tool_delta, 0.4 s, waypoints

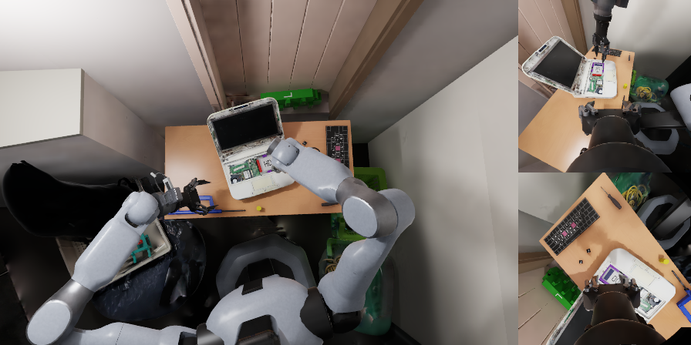R 83 1279 224, 1 99 11, -58 10 -81, 64. L -169 1237 93, 62 76 19, 34 -4 -94, 86. Camera 1363, 0 99 14, 100 0 0

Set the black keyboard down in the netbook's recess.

R539463502507502556488 L501500501500501501499
